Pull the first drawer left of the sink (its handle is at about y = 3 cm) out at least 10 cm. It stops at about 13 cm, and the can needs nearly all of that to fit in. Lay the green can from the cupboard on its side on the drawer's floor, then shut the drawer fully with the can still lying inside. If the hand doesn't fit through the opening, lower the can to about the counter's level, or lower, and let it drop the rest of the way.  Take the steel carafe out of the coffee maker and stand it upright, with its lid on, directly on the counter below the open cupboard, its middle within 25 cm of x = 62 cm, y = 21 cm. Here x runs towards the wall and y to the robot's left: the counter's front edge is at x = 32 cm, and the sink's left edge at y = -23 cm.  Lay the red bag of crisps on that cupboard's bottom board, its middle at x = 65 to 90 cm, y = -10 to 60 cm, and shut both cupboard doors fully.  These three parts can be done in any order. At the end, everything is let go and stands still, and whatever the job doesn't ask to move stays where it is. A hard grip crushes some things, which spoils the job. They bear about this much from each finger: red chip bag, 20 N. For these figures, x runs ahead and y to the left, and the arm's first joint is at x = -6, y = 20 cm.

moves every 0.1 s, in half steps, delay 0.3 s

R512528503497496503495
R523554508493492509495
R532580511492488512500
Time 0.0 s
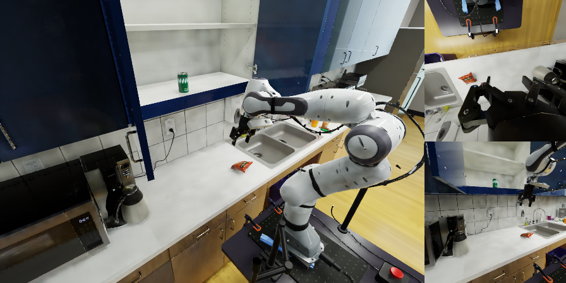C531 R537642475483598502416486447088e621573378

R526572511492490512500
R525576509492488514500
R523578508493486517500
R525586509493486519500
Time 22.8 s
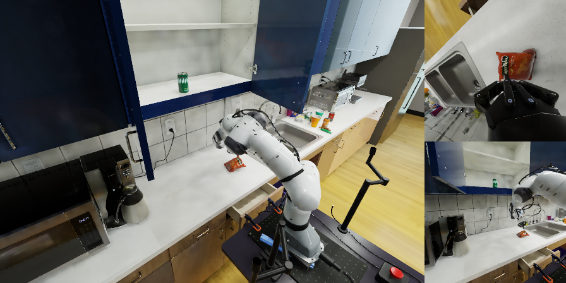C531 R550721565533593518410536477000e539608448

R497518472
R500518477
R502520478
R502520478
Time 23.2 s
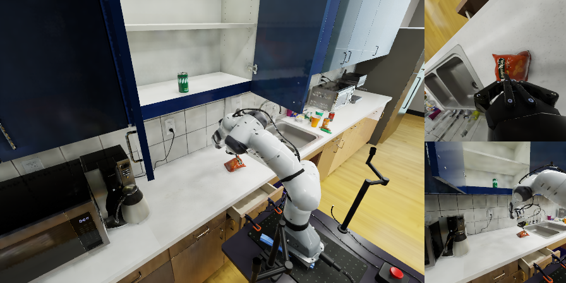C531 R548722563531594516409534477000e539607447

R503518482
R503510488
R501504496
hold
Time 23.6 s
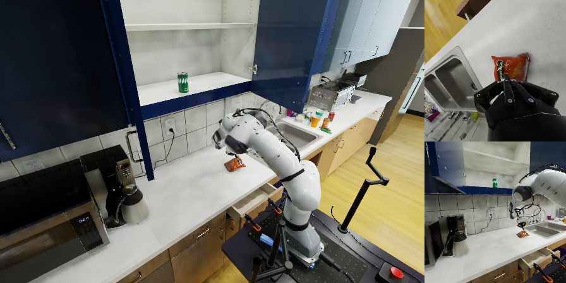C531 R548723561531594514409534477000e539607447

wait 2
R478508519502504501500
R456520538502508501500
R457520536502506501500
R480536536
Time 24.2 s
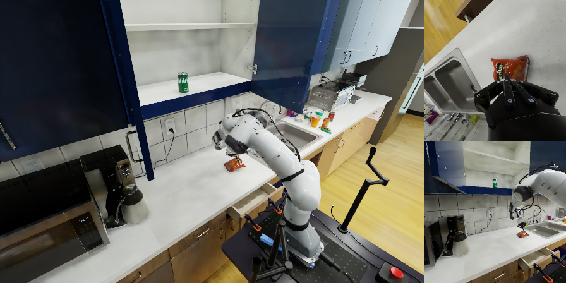C531 R548724560531594513409534477000e539607447

R506550531
R525548530
R533540530
R534530534
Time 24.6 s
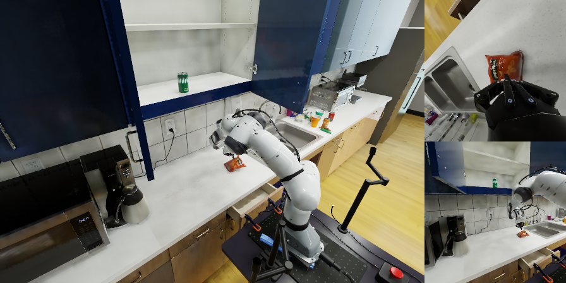C531 R542725562530594514407532480000e539609449

R532522534
R530520533
R530520533
R531522531
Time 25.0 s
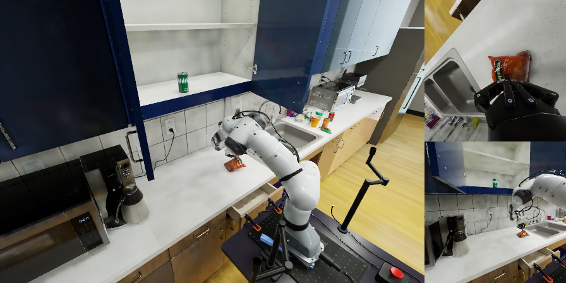C531 R548729564532594512408534482000e539611452

R533524532
R533526532
R533526530
R533526530
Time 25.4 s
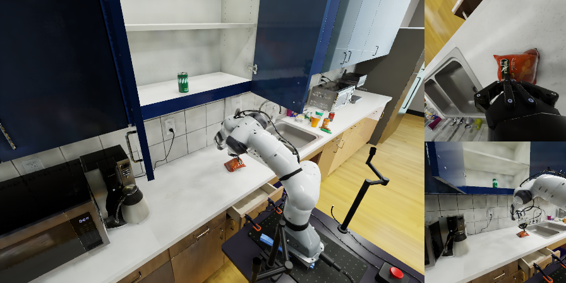C531 R553729566532594512407534483000e541612454

R533528530
R524526525
R514524523
R505512520
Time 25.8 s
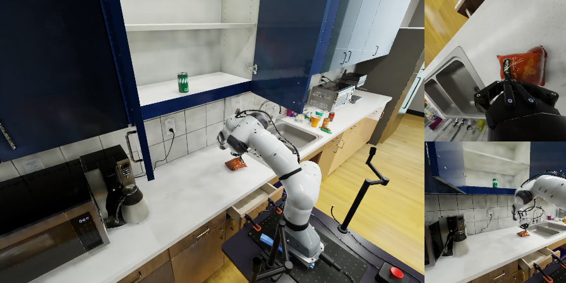C531 R558730568532594512408534482000e542612456

R499502518
R496470515
R496438513502494499500
R475432499505492483500
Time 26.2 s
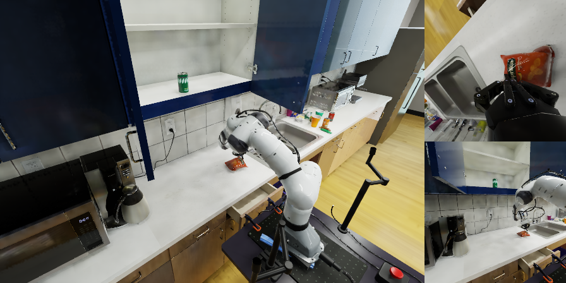C531 R561731569532594512408534482000e543612457

R455436481507490467500e452502441
R437456466511490453500e429528426
R428476459513490446500
R432486460516490442500
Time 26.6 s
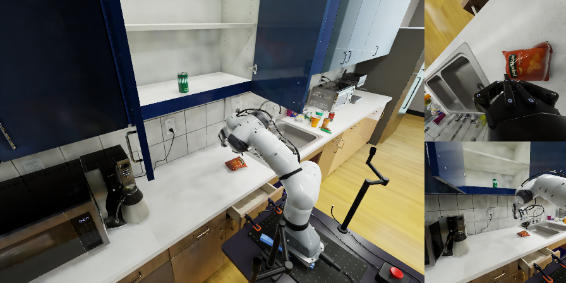C531 R560723571535593515409537481000e542611454

R442488471517490438500
R443504482520490437518
R443514490519492439518
R457518505517492453515
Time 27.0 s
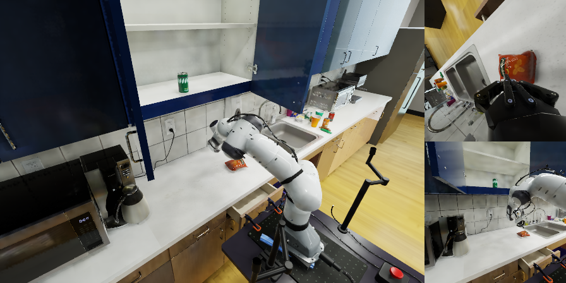C531 R548718562553582520421557479000e533613443

R466528511515492463540
R475532516512494470540
R477530514509496474540
R476528512508496477539
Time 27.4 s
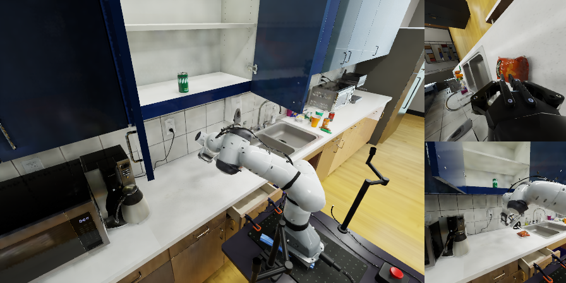C531 R539720557570566527437575480018e525625435

R475526510507496481530
R477524508507496483520
R479522507506496485510
R480522505504496487500
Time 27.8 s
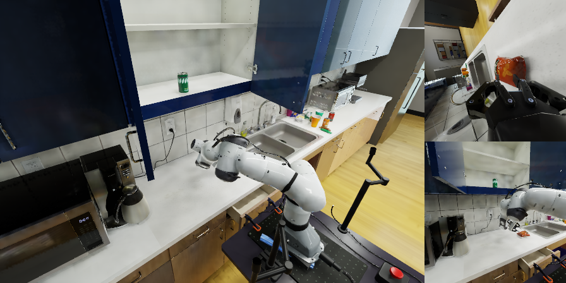C531 R537724557576557530446582482049e522634435

R481522503504496487500
R481522501504496487500
R483520501503496488500
R487518503503498490500e502530509
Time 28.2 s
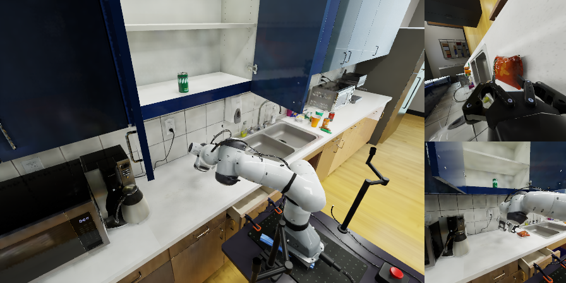C531 R535727556578553532449585483064e522638435

R489516503502498492500e502524507
R491514502
R493516502
R493516502
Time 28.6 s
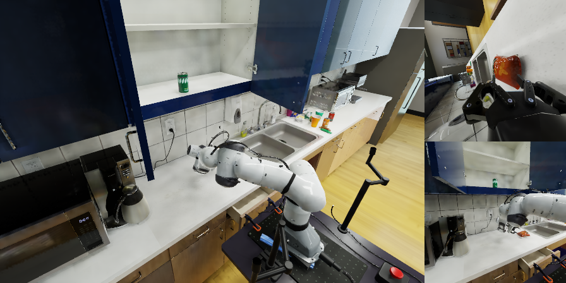C531 R534728556580550533452587484063e522641435

R493516502
R493514502
R495512503
R497506503
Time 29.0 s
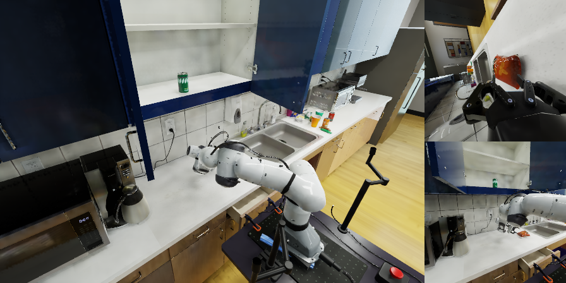C531 R533728556580549533453587484063e522641435

hold
hold
hold
R501496498
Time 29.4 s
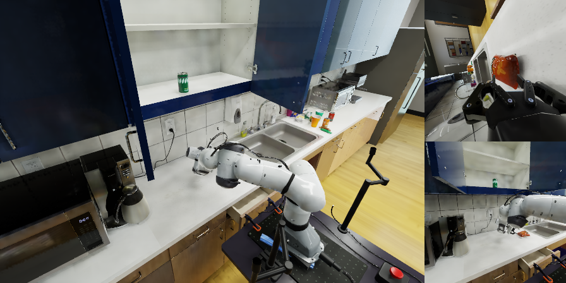C531 R532730557581548534455588484063e522643436

R501496498
R501496498
R501496498
R501496498
R501498498
R501498496
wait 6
R505518491495492503500
R508536488493486504500
R509550490492484506500
R510556493492486506500
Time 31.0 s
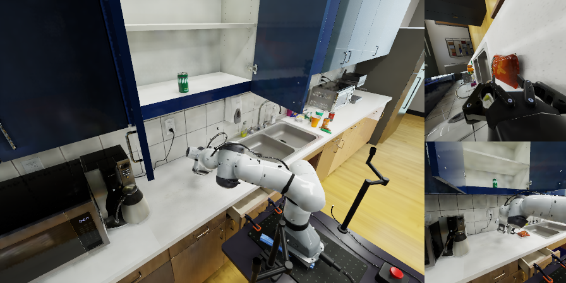C531 R532730557581548534455588484063e522644436

R516548500493490504500
R520536512495492505500
R525524522495494503500
R528518526495494503500
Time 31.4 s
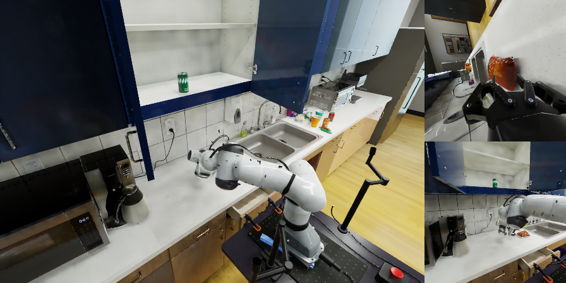C531 R534735555579549537455587480063e521643433

R528512526495494503500
R525504528498494501500
R520494524498494499500
R514486523499494498500e504486509
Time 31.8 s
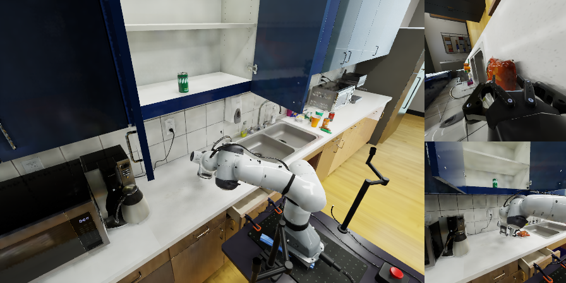C531 R538737556578550537454587479063e521644433

R511480522499494498500e504484509
R511478522501492498500
R507482519500494500500
R503488518500494500500
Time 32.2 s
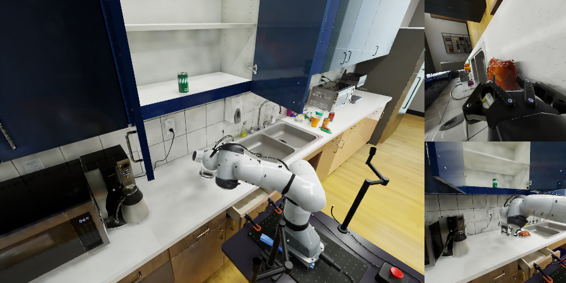C531 R542736557579549537455587480063e521643434

R500494515498494499500
R498498514498494499500
R500500515498494499500
R500500515498494499500
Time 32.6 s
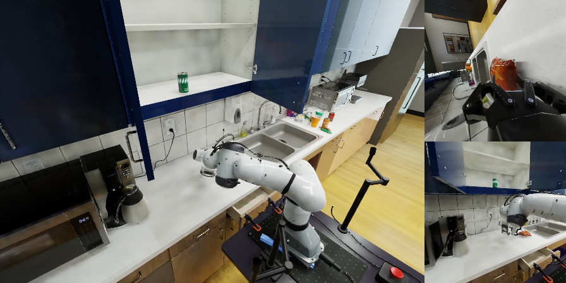C531 R543734558579549537456587480063e521642434

R498500514498494499500
R499502510
R500502506
hold
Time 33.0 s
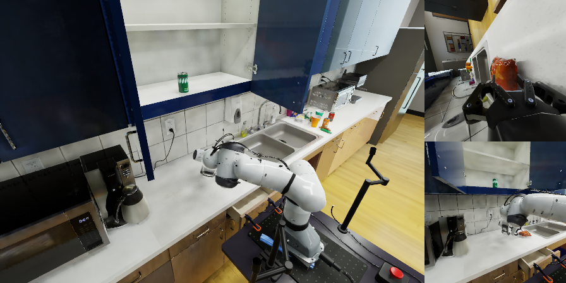C531 R543733559579548538457588479063e521642434

hold
hold
R497502497
R497504497
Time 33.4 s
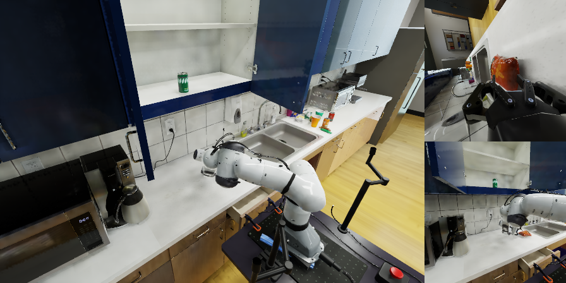C531 R543733560579548539457588478063e522642435

R499502498
hold
hold
hold
R494506492502494501500
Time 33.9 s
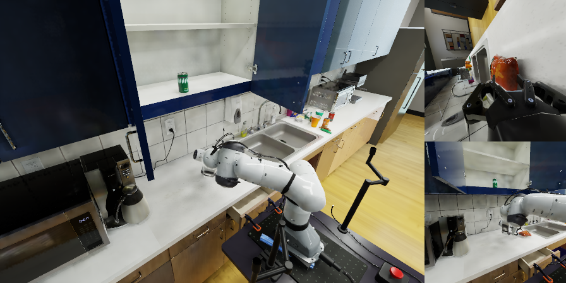C531 R543733560578548539457587478063e522641435

R488510484502490499500
R490522483503490497500
R494528484503494497500
R507522496505498497500
R520514510507498498500
R533506522507500496500
